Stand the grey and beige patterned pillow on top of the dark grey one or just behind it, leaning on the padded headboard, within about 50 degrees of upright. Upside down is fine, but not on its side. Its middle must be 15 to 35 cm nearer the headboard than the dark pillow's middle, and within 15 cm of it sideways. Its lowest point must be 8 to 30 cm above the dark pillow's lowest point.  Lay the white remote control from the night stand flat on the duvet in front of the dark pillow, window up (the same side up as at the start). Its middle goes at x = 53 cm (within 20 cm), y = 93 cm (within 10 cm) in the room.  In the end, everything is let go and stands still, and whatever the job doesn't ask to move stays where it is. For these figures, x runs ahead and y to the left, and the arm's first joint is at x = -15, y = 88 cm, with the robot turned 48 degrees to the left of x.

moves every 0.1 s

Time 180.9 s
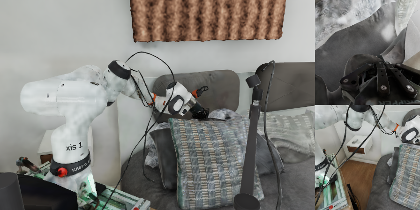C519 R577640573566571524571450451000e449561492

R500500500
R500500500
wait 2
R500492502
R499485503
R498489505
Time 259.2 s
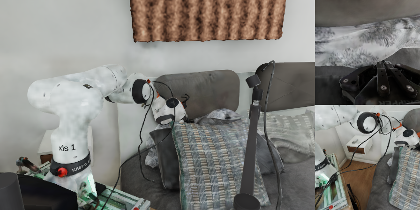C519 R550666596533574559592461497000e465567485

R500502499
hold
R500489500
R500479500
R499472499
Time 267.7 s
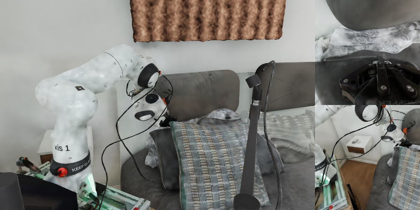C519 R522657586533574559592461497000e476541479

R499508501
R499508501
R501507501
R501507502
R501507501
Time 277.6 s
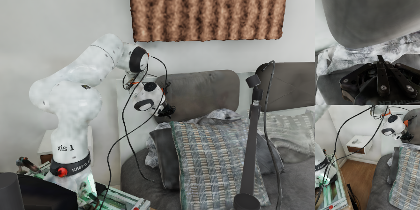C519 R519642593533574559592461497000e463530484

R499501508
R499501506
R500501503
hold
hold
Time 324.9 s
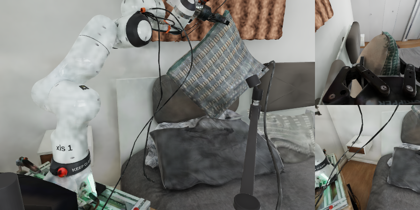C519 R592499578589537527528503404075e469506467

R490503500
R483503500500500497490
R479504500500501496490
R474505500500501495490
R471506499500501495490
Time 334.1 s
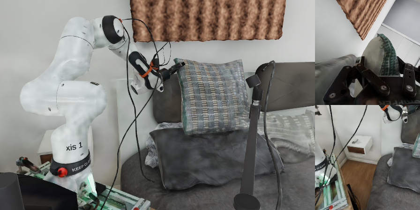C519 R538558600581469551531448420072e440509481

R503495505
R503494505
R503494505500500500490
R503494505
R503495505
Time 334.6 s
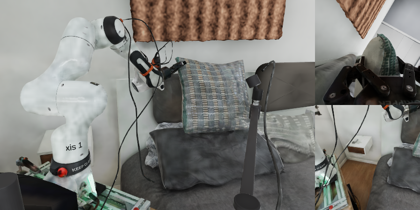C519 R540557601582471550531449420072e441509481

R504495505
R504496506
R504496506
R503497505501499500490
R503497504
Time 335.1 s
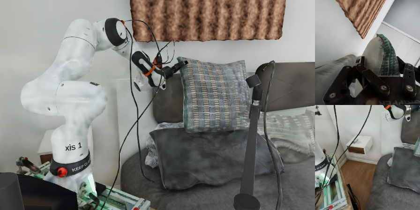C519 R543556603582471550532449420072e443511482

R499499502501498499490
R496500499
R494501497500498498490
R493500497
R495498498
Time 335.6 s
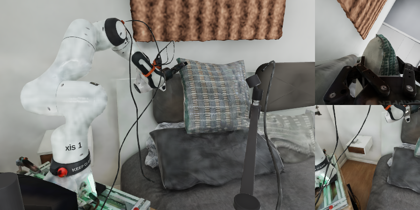C519 R542558602580471552533449420071e442511482

R497497499
R498496500
R498496500
R498496500
R498497500
R499497501
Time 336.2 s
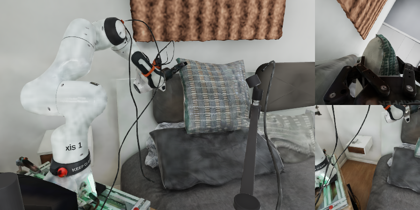C519 R541558602580470552533449420071e442510482

R499497501
R499497501
R499498501
hold
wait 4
R504500501
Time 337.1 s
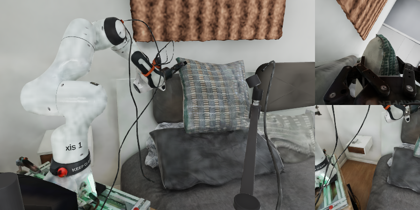C519 R541557602580470552533449420071e442510482

R508500501501500499490
R511501502
R512503502
R511503503501500502490
R510503503
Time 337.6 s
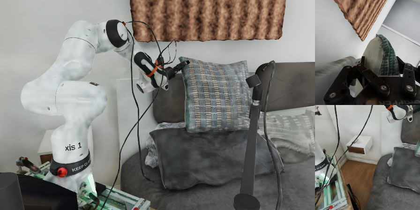C519 R546556603580468551531449420071e444513483

R511504503
R511506502502500502490
R508506501
R505507500
R504507499501499501490
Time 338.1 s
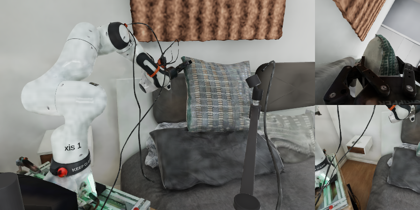C519 R549555604580468551531450419070e446515483

R502508498
R500508497
R498508497501499501490
R497508496
R497507495501498501490
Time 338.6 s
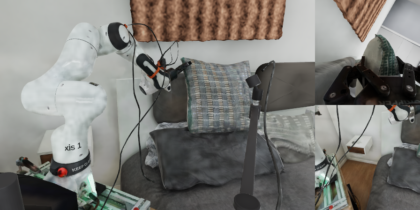C519 R548557603579466552531450419070e445515484

R498507495
R499506497
R500505498
R501505499
R501505498
R501505498
R501505499
R501505499
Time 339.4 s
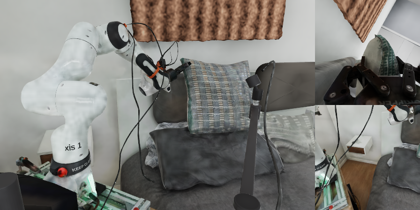C519 R547558603578466552533450419070e445514483

R501504499
R501503499
R501503499
R501501499
R501499500
R501497501
R500495502501500501490
R500494503502500501490
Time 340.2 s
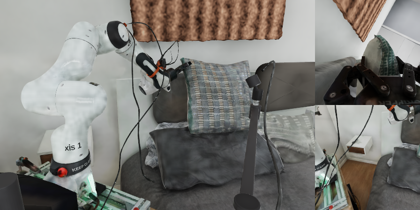C519 R547557603578467552533451419070e445514483

R499493504503500501490
R498494504503500500490
R498495504503499500490
R499495503503499500490
R499495503503499500490
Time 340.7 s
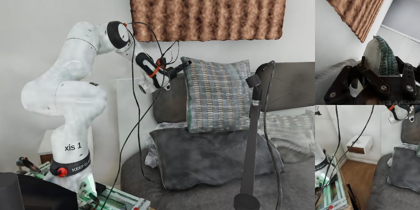C519 R548555603579466551534456417069e445514483

R499495504503499500490
R498495504503499500490
R499496503
R499497503
R499498502
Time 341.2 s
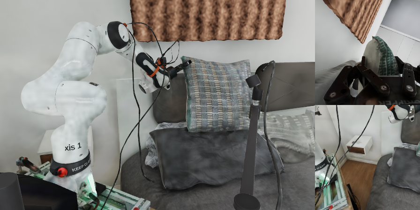C519 R548554604579465551535458416069e445514483

R499498502
R499498502
R499498502
R499498502
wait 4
R500501501
R499502503498500499490
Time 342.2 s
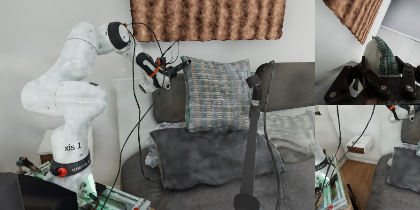C519 R547554605578464551536458416069e445515483

R499502504
R500502504497500499490
R500501504497500499490
R500501503497500499490
hold
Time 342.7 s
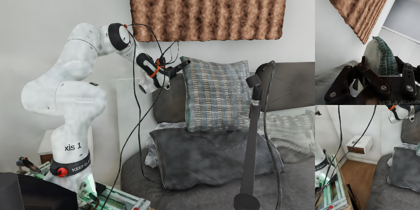C519 R546555607577465553535454418069e445516484

hold
hold
hold
R500500500499501500520
R500501500500501500520
R500500500500500500520
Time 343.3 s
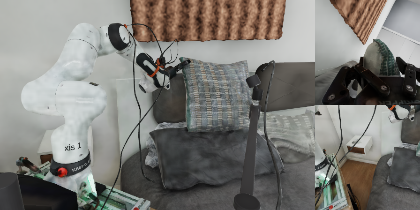C519 R546554607577465553534454418081e445516484

R501502499500500501512
R501502499
hold
hold
hold
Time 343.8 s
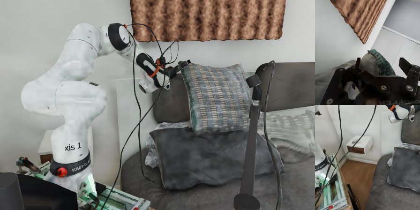C519 R546555607578466553535454419089e445516484

hold
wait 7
R496502497
R492504494
R489504492
R488504493
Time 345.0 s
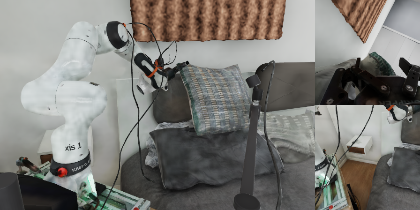C519 R543556604578466553535454419089e444513483

R489503494
R489504493
R484505489
R479506485
R477505483
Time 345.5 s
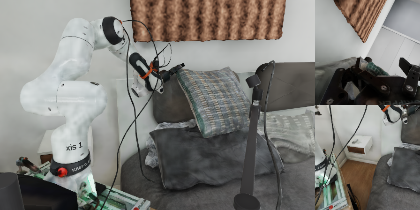C519 R536559599578466553535454419089e440509481

R480504485
R485503488
R492502493
R493501494
R493502495
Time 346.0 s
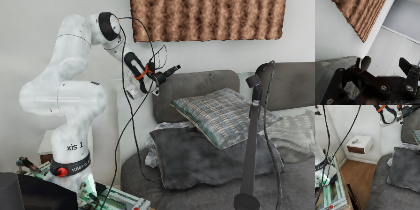C519 R530561594578466552535454418089e437505479

R491502494
R492502495
R493501496
R493501496
R493501496
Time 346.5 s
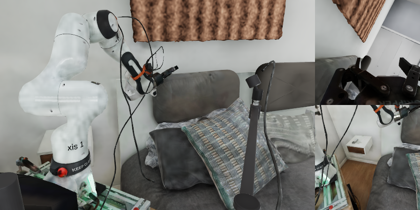C519 R526561592578466553535454419089e435504478

R495502496
R497501498
hold
hold
hold
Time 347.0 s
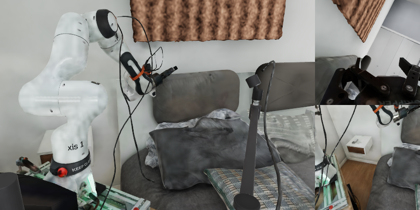C519 R526562591578466553535454418089e435503477

hold
hold
hold
R498502494
R495503487
R491505477
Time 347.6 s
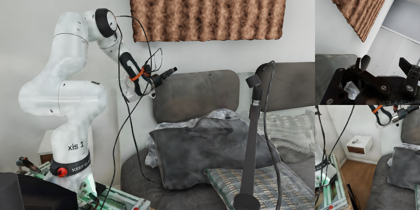C519 R524563587578466552535454418089e434502477

R489506473
R489508469499500499500
R490509468
R491508472499499499500
R491508473498499499500
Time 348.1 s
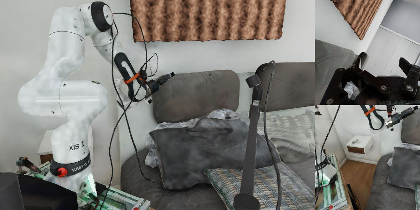C519 R520567573578466553534452419089e432497472

R492510472497500500500
R491512468497500500500
R494506481
R495507481498499499500
R496511477497500499500
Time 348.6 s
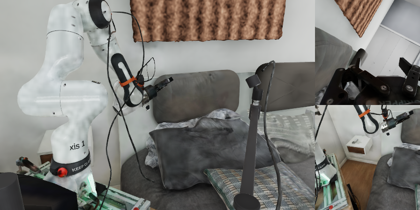C519 R518573558578468554533448421089e431493469

R494515467497500498500
R494508481
R496509483498500499500
R498513478496500499500
R497518468495500499500
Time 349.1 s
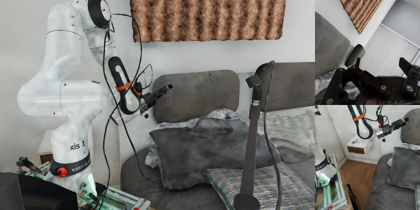C519 R516579546578469554531444423089e430493468

R497510481
R499511484497500499500
R500516480496500499500
R500522470495500499500
R499512482
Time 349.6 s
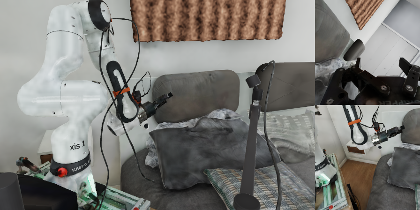C519 R516588533577471556529438428089e430495470

R501512485497500499500
R503518481495501498500
R503524471494500498500
R501514483
R502514486497500499500
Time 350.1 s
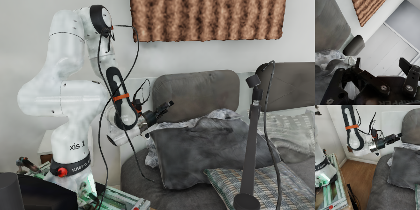C519 R517596522577473558527432432089e430500475

R505519482495501499500
R506527473494501498500
R502515484
R502516487497500499500
R506520483495501499500
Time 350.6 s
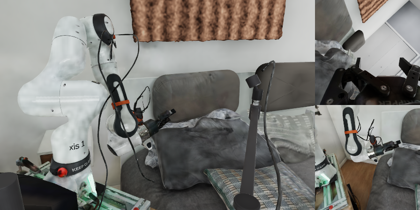C519 R520604513577475559524426437089e430507481

R508528475494501499500
R504517486
R504517489497501499500
R507522484495501498500
R510531477493501498500
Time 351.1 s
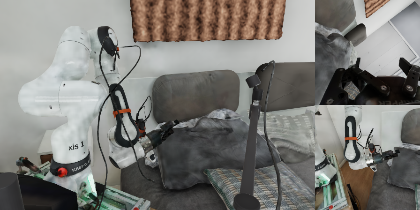C519 R524615503577479560521419444089e432519487

R506519487497500499500
R506517490497501499500
R507523486494501499500
R511533479493501499500
R507521489497500499500
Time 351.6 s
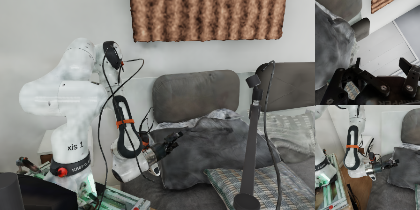C519 R529628493577483561517413453089e435535493

R507519491497501499500
R509524487494502498500
R512533482493501498500
R508522490497500499500
R508520492497501499500
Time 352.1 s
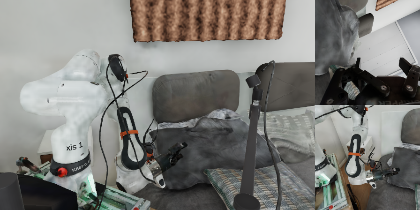C519 R533639487578485561514409460089e439549494

R509525490494502499500
R513535485493501498500
R510523491496500499500
R510521493496501499500
R511526493494501499500
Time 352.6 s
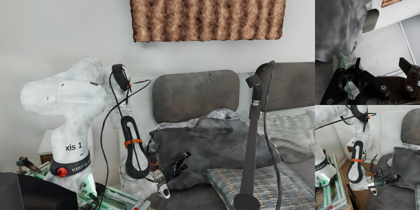C519 R539650482578489561510405470089e443560493

R514536489493501499500
R510525492496501499500
R510522496495501499500e518512493
R511527497493501499500e520513492
R516537492493502499500
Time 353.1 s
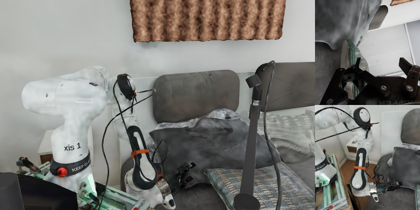C519 R544662478579493561507402480089e448569491

R510525494496501499500
R508524500496500499500
R510528501494501499500e519512490
R515535500493501499500e527515485
R512521498497501499500
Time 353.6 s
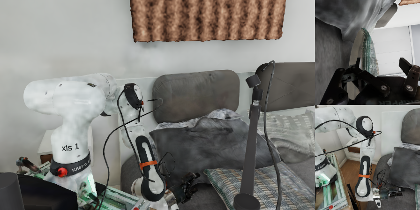C519 R550676477580496560503401490089e456578486

R508516501498500499500
R503518505497500499500
R505520505497501500500e515505491
R508514502498501500500e521500490
R507510500498501500500
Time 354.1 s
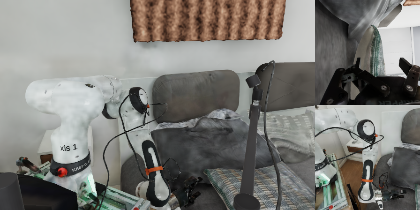C519 R555684478580497560501400494089e463581483

R504509501
R500509505
R501512505e507503495
R503514505e510503493
R500500500500500500500
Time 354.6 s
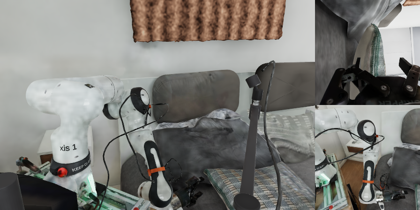C519 R556683478580497560500400494089e464581482

R500500500
R500505502
R501502498
R500502498
R499502500
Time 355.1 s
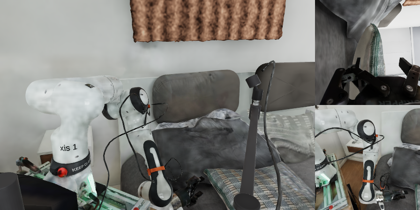C519 R556683479580497560501400494089e463581482

R499502500
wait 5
R503500502
R505501504498500501500
R506501504
R505499504e508491499
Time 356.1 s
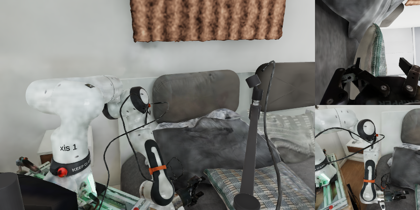C519 R558684480580499560502400495089e464580482

R504499505499500501500e508491499
R505500503
R506500504498500502500
R504501505
R505499505498500502500
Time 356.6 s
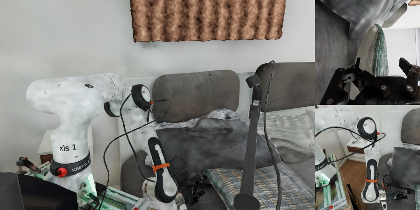C519 R560684482580502560504400498089e466578482

R505499504
R505499504499500502500
R504499504
R505500504498500502500
R505500505
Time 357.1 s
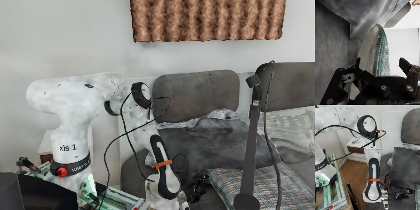C519 R563684484580505560506400500089e466576482

R505499505498500502500
R504500505
R505500504e494499504
R504500504499500501500e494501503
R504500504
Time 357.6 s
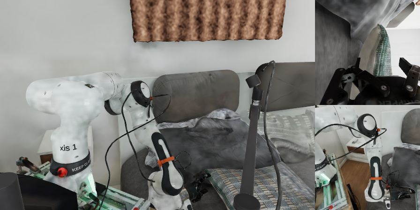C519 R565685486580508560508400502089e466575483

R505499504499501501500
R506499503
R506499503
R505500504
R505500503499500501500
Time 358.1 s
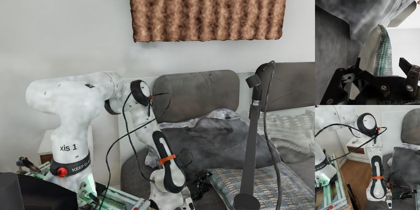C519 R567685488580509559509400503089e466575483

R506501504e496502502
R506500503e496503502
R504500504
R504500503
R506500503
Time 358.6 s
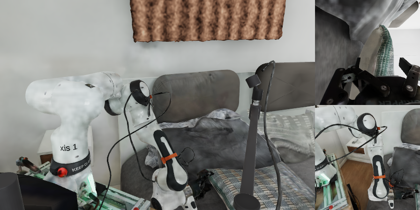C519 R570685490580510560510401504089e465575483

R506500503
R505501503
R505501504
R505501504
R506501503
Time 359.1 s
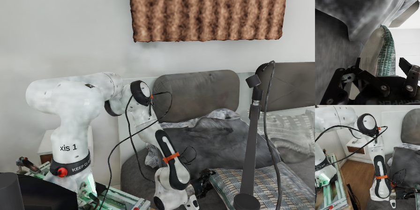C519 R572686492580510559510401504089e466576483

R506501503
R505501504
R505500504
R506500504
R506501503
